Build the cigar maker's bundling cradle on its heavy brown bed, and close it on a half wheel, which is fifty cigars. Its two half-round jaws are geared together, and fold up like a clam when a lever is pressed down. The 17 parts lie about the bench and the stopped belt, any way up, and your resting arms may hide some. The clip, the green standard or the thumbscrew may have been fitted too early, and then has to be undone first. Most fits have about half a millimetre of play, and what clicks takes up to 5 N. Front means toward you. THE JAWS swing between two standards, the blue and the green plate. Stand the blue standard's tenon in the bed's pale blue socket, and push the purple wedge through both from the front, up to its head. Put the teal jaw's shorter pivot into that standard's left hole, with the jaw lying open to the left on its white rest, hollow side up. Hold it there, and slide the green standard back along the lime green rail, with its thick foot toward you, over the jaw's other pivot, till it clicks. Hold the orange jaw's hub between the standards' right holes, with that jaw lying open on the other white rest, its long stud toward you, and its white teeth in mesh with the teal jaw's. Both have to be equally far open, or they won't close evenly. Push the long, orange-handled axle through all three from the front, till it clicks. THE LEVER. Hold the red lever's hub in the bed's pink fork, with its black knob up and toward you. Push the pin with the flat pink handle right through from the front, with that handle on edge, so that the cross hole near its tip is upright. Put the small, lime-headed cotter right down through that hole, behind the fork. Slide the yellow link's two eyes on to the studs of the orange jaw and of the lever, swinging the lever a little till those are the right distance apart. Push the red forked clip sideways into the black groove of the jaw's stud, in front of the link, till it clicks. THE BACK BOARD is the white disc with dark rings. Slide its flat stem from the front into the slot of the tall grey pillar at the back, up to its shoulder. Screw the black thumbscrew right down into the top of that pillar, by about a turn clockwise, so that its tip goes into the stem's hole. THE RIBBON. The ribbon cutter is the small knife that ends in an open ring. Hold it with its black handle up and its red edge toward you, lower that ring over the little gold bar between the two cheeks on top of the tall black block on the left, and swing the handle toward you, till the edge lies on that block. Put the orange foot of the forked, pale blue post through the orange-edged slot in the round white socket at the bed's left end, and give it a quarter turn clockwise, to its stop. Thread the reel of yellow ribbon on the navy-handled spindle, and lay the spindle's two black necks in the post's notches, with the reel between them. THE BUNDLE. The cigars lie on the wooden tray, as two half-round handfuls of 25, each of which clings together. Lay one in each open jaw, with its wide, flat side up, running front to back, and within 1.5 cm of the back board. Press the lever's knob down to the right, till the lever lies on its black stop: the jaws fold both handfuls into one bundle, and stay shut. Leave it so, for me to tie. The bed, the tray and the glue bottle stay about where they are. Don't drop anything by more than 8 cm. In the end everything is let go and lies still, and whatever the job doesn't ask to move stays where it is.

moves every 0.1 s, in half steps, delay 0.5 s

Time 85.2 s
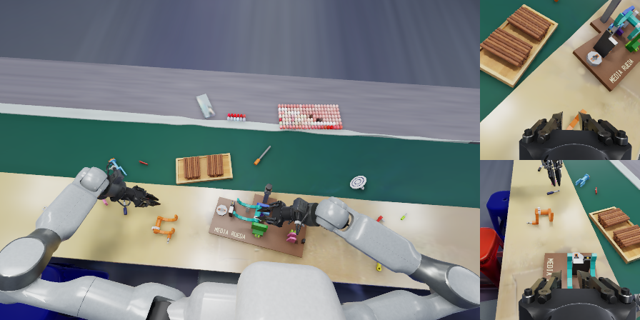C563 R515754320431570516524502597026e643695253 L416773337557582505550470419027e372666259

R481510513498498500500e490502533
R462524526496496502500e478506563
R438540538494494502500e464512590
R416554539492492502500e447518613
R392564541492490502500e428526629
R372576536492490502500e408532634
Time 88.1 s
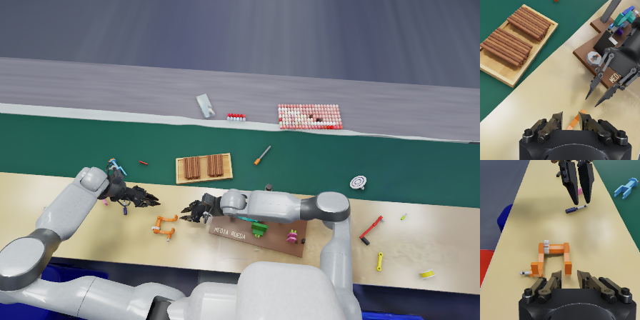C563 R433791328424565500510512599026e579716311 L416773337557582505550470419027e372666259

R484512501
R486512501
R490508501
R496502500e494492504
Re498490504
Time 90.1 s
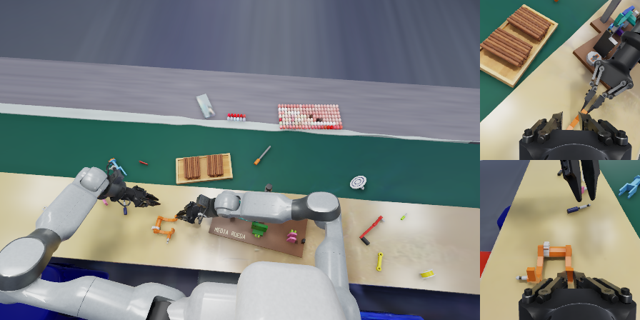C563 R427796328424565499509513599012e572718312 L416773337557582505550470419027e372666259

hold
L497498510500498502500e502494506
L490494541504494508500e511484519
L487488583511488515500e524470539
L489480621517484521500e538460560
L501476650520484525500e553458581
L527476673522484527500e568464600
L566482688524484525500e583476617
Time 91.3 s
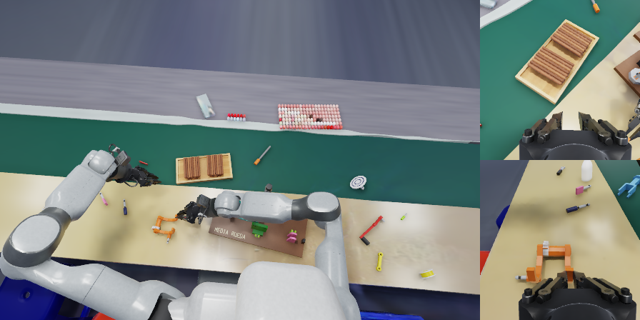C563 R427796328424565499509512599012e572718312 L415769365542588523564489424027e382658274

L750590559504492496500e631580604
L751602517496494492500e627592584
L735604481492494493500e618596565
L712596457490492493500e605592544
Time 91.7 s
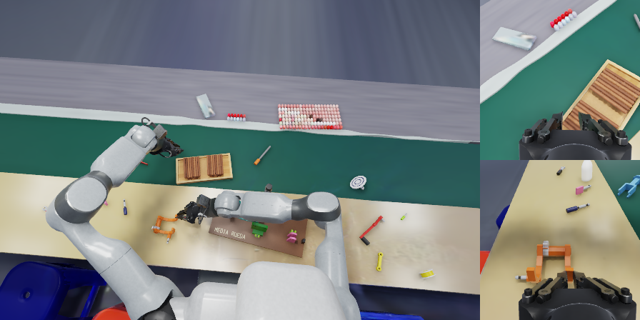C563 R427796328424565499509512599012e572718312 L440769402527587541572510431027e402658299

L675584443486494493500e586580529
L629562446488496493500e565560516
L572536467494496494500e537534508
L527514488e514514503
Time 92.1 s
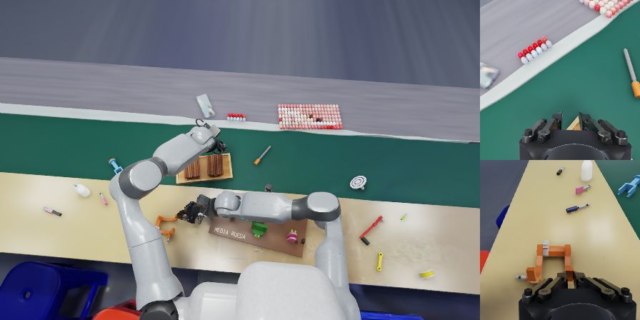C563 R427796328424565499509512599012e572718312 L488786413525586544577510436027e427673318

L506502500
hold
hold
hold
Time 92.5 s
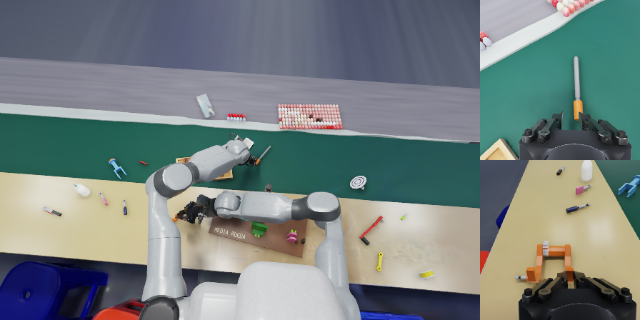C563 R427796328424565499509512599012e572718312 L519800404528588539579502439027e443687324

L504510502
L504516504
L504520504
L502518506
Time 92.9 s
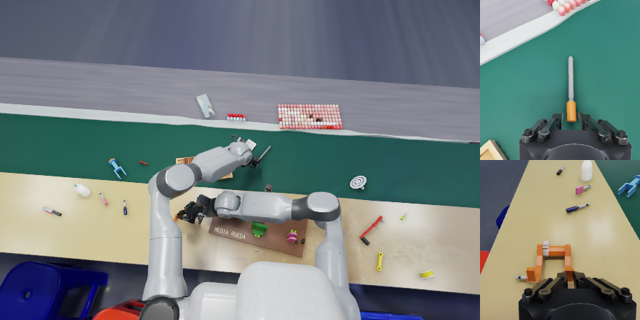C563 R427796328424565499509512599012e572718312 L522802402528588538580500440027e445688324

L502516506
L502514506
L502512504
L502512504
L502510504
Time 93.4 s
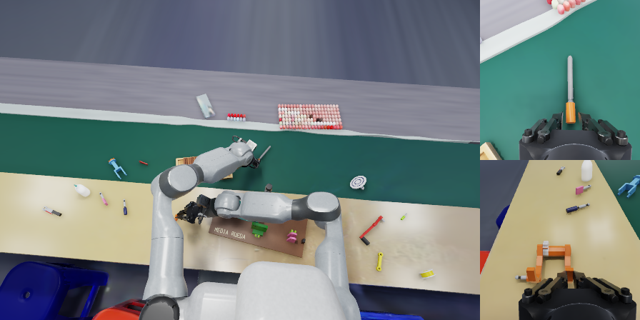C563 R427796328424565499509512599012e572718312 L523804403528588538580500440027e447690324

L500510504
L500510504
L500512504
L502512504
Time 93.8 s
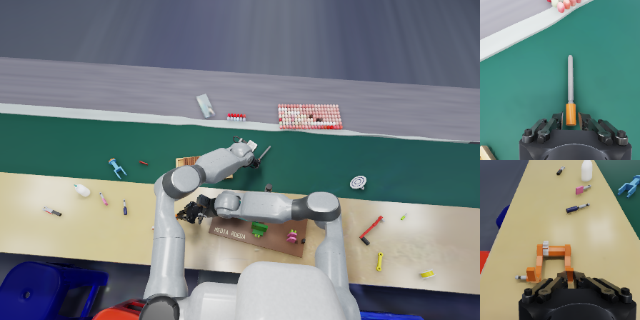C563 R427796328424565499509512599012e572718312 L523807404528588538580500440027e448692324

L502512504
L502510504
L502510504
L500510504
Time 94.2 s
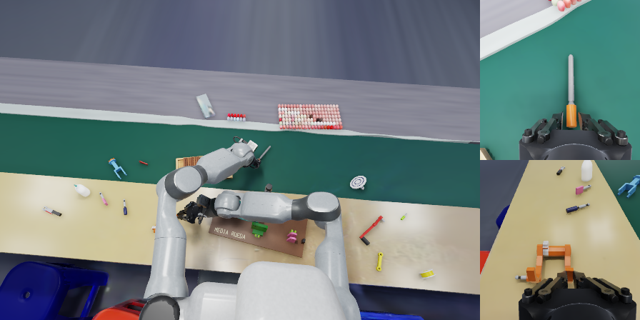C563 R427796328424565499509512599012e572718312 L524808405528588538580500440027e449694324

L500512504
L500508502
hold
hold
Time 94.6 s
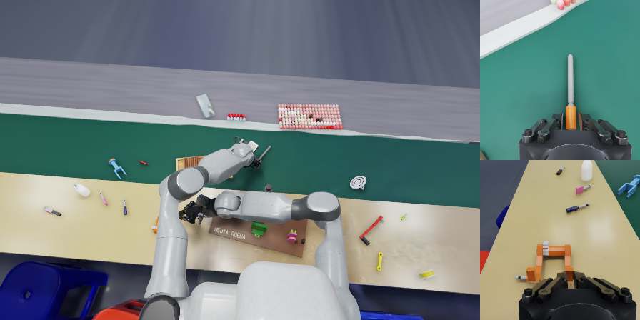C563 R427796328424565499509512599012e572718312 L525810406528588538580500440027e451696324

hold
hold
L500502500500500502473
L500500498500500502473
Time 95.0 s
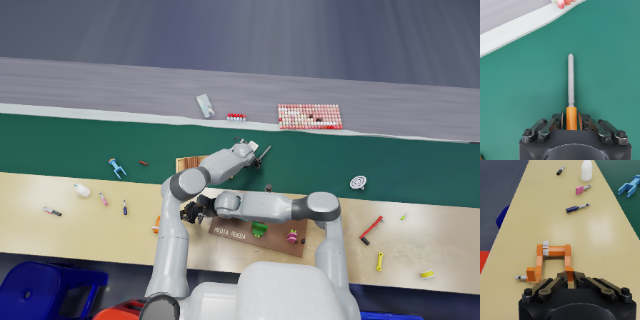C563 R427796328424565499509512599012e572718312 L525811406528588538580500440027e452697324

L500500498500500500482
L500500498500500500485
L498500500500500500485
L500500500500500500485
hold
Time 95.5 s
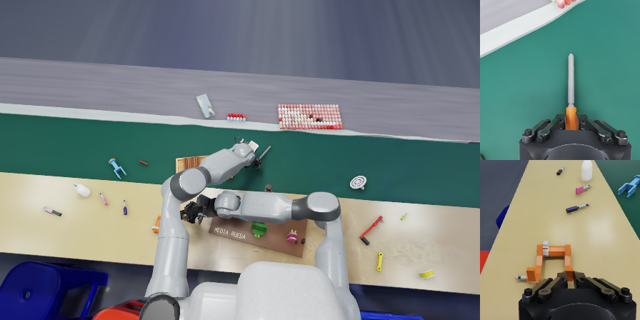C563 R427796328424565499509512599012e572718312 L525812406528588538580501440017e452697324

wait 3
L475480522506500500490e484486501
L414424569520502501490e446446499
L343360614534504502490e401404490
L309320620540504504490e378384473
L333334580534506502490e386396463
L398392534522506499490e424432467
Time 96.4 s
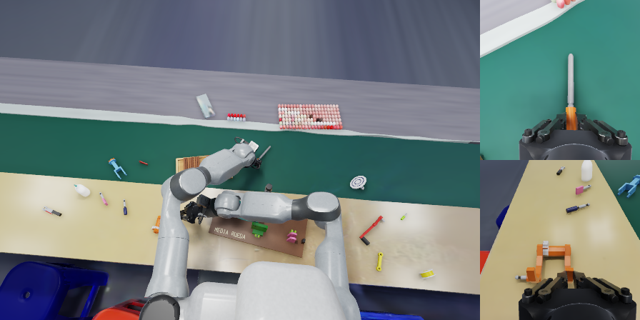C563 R427796328424565499509512599012e572718312 L525811406528588539580501440015e450695324

L462458506508502500490e469472484
L498496494
L506500496
hold
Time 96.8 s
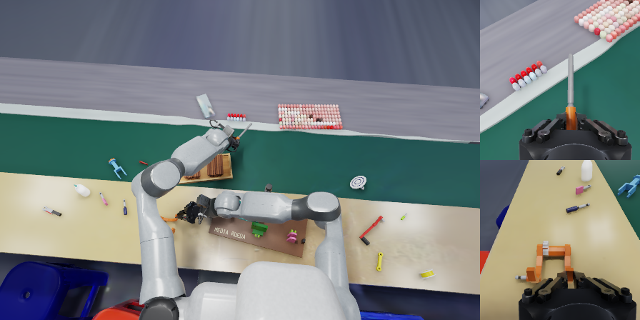C563 R427796328424565499509512599012e572718312 L494784426528577557578516439015e434680322

hold
hold
hold
R502494500498500502490e506502498
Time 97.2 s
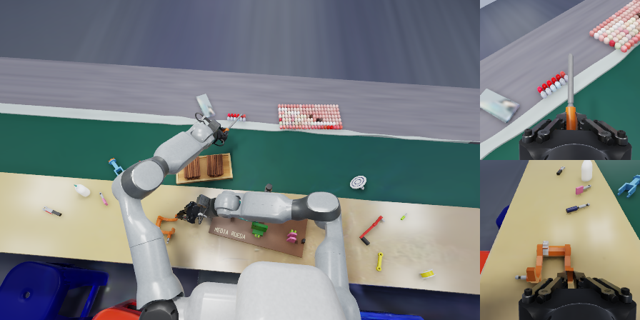C563 R427796328424565499509512599012e572718312 L485775429529574561577520439015e426673318

R512480503492504506490e527512490
R525454510487508515490e557526478
R542426525482514525490e584536465
R567406540480520531490e609542449
R596394554480524535490e626544428
R624382564484524537490e637540409
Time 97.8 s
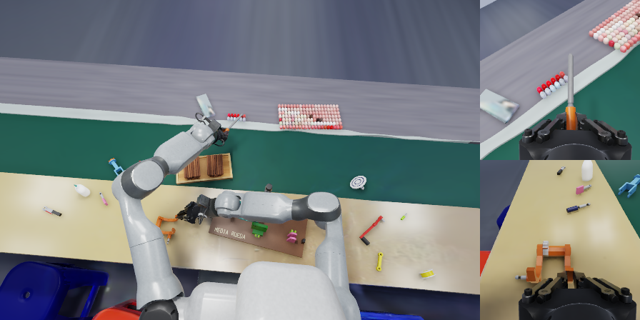C563 R428796328424565498510514599012e574719311 L486775429529573561577520439015e426673318

R655378571488526535490e642532391
R681378571496528530490e641518375
R696382558504528526490e634500361
R699390538509526517490e621480356
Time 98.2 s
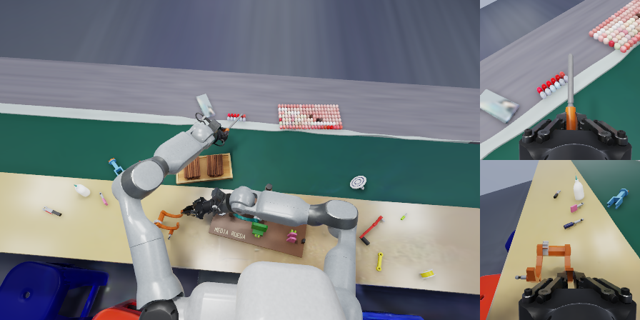C563 R438782332414551498515527595012e590726303 L486775429529573561577520439015e426673318

R691398514513522509490e608462359
R672406493514516503490e590448366
R647420479516512497490e571440379
R618434471516508493490e554438396
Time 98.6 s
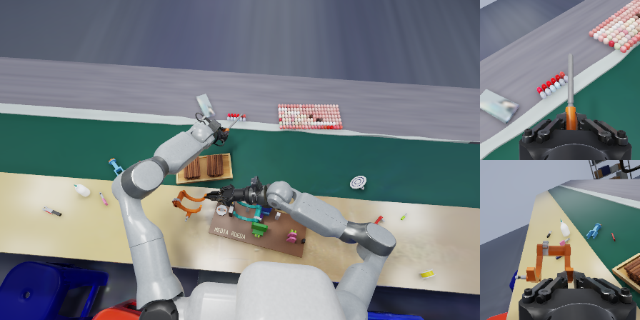C563 R467759343406531510522537590012e616731282 L486775429529573561577520439015e426673318

R588446469513504491490e539440417
R560460472509502491490e524452440
R533472482506500496490e514470465
R514484493e505486486
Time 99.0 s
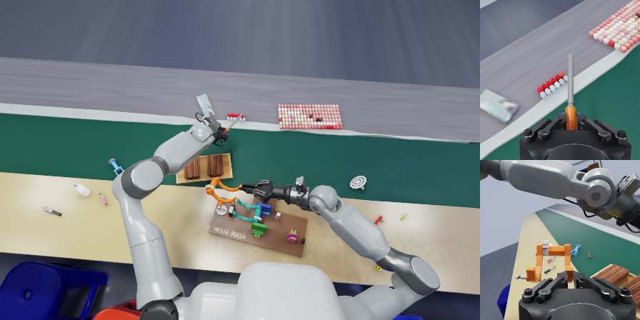C563 R502740343406525523530531590012e635724257 L485775429529573561577520439015e426673318

R502488500
R500488502
R500488502
R500488502
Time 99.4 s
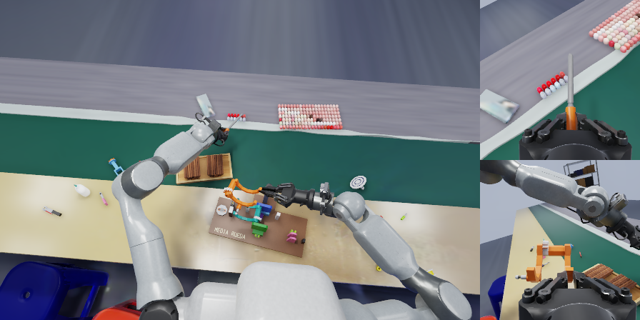C563 R517732337408529527534523591012e642715242 L485775429529573561577520439015e426673318

R498488502
R500492502
R500494502
hold
hold
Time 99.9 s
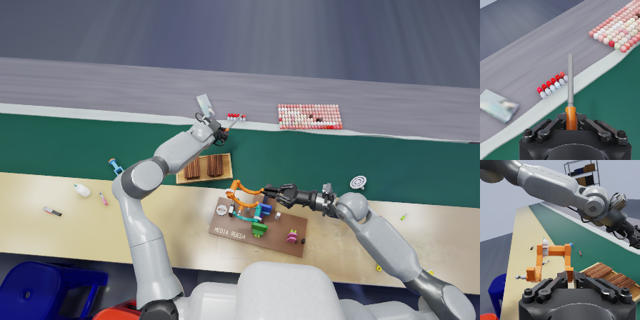C563 R518732337408529527534522591012e643713240 L486775429529573561577520439015e426673318

R514512505504502498490e501496490
R555550513510502493490e506490472
R607610509515500481490e509478449
R648662489512494469490e510464441
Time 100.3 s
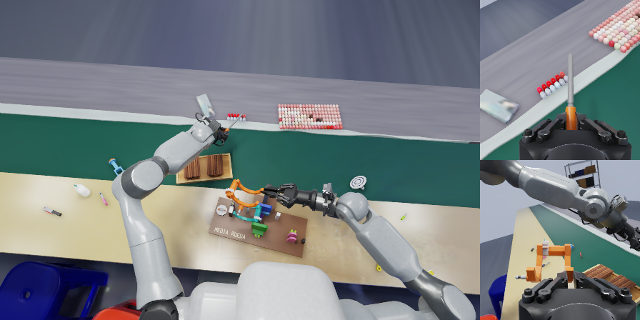C563 R518731337408528527534522592012e643713240 L486775429529573561577520439015e426673318

R659684452508486461490e511454445
R646672431504482460490e507452457
R600622440498486470490e505464476
R546558469495494486490e502484492
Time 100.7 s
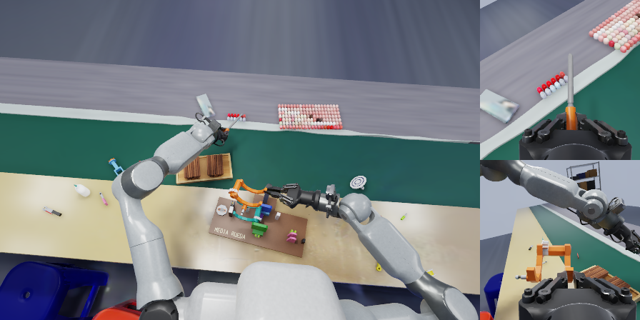C563 R524735338408528528533515593012e644712237 L486775429529573561577520439015e426673318

R513516491
R504506498
R502506498
R502506498
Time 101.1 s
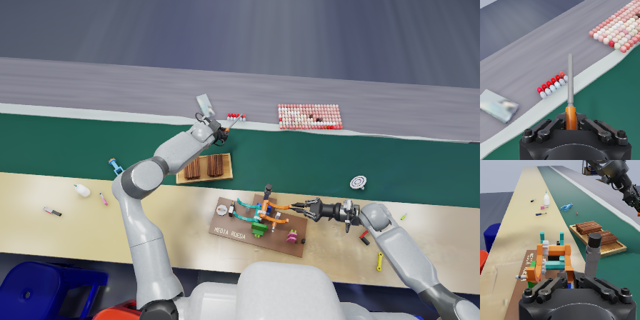C563 R551766329415547522525501597012e645705228 L486775429529573561577520439015e426673318

R502504496
R500504498
hold
hold
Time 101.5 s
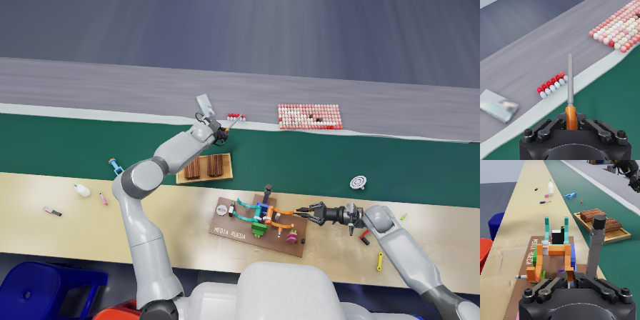C563 R555770327416550520523501597012e646703227 L486775429529573561577520439015e426673318

hold
hold
L503494490498500496490
L505488480496500494490
L507484476496500492490
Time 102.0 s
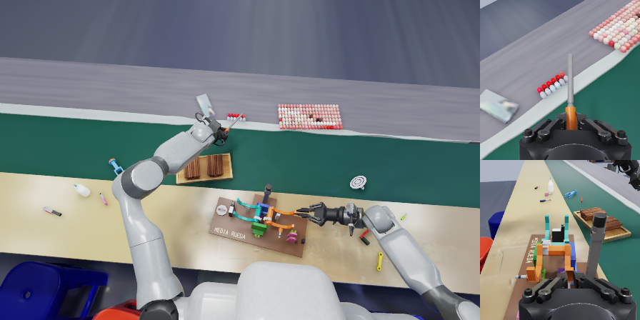C563 R555770327416551519523501597012e646703227 L486775429529573561577520439015e425673318

L510484473496500492490
L509490479496500494490
L509488479496500494490
L507486476496500492490
L506484474496500492490
L508486473496500492490
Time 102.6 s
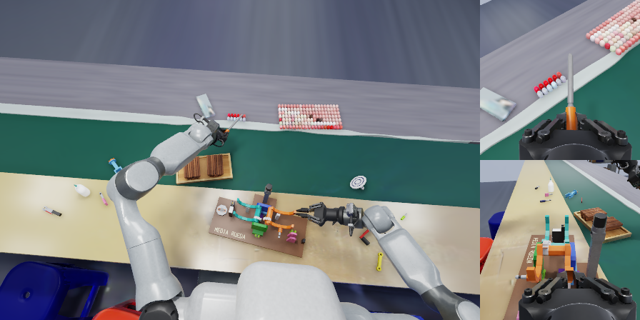C563 R555770327416551519523501597012e646703227 L486772425532574560578515439015e423671316

L510486473496500492490
L508486473496498492490
L508484473494498492490
L507488480496500496490
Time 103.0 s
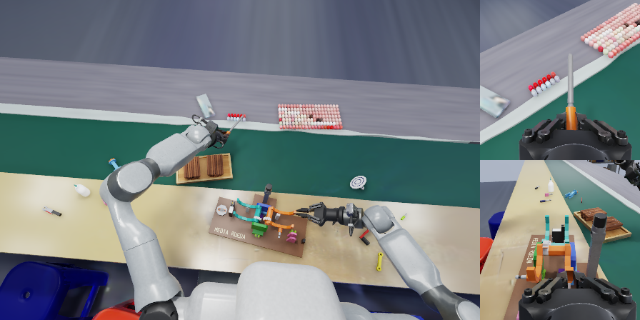C563 R555770327416551519523501597012e646703227 L487770421535574558579510439015e419669314

L507488482498500496490
L509490475496500492490
L508488471494500492490
L508486473496500492490
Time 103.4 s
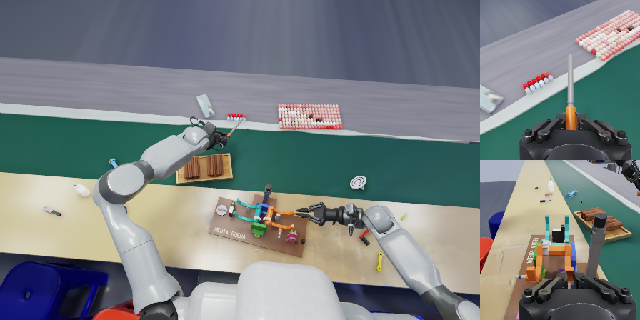C563 R555770327416551519523501597012e646703227 L488767417538573556579505439015e416667312

L510484473496500492490
L508486471496500492490
L508486471496500492490
L507490478496500492490
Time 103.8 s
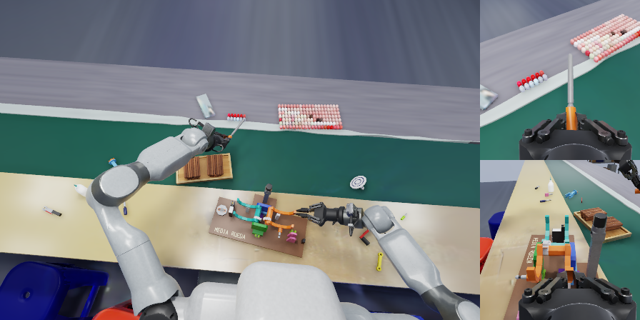C563 R555770327416551519523501597012e646703227 L489765412541574554580500440015e413666310

L507492478496498492490
L508492473494498492490
L510492469494500492490
L510490469496500492490
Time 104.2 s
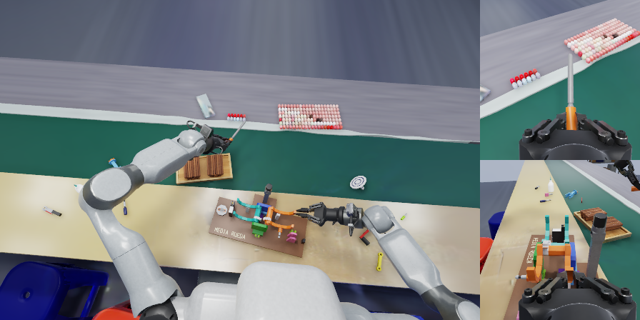C563 R555770327416551519523501597012e646703227 L491761406545573551580493440015e409664307

L508492469496500492490
L510492469496500492490
L510490471493500490490
L509492475496500492490
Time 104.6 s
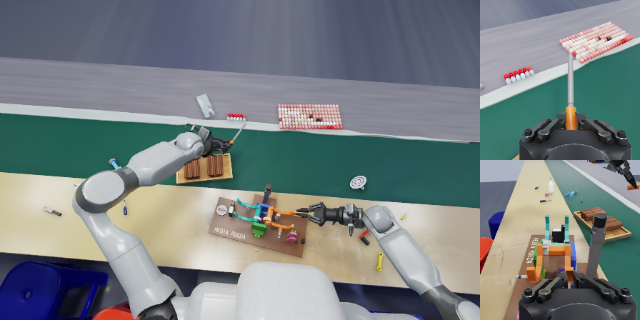C563 R555770327416551519523501597012e646703227 L492760402548572549580487441015e406664305

L507496476496500492490
L508498471496500492490
L508496471494498492490
L510496469494498492490
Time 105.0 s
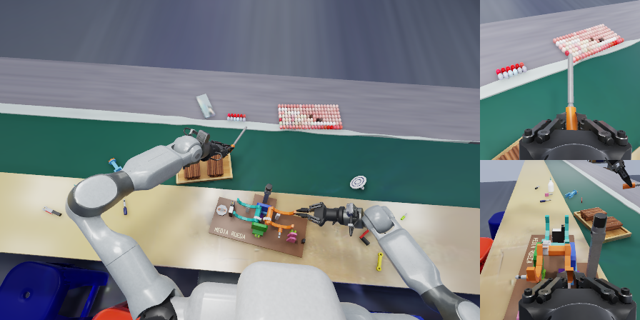C563 R555770327416551519523501597012e646703227 L493758396552571547579481442015e402664302

L510496469495500490490
L510498469495500490490
L508498469493500490490
L508498473496500492490
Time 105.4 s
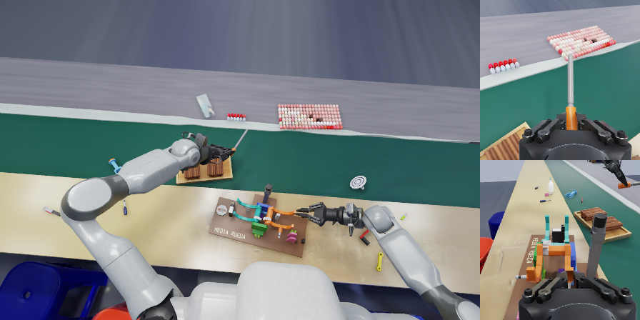C563 R555770327416551519523501597012e646703227 L494757391555570545578475443015e399664300

L507498476496500494490
L510498471494500492490e491498491
L508498469493498490490
L506502468496498492490
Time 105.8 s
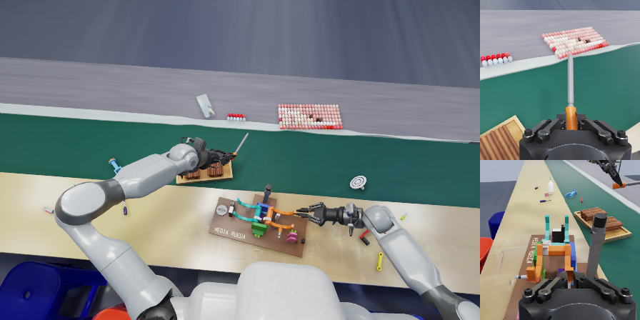C563 R555770327416551519523501597012e646703227 L496757385559568543577468445015e396665298

L506504468494500492490
L510502467494500492490
L506502470494498492490
L506502474496500492490
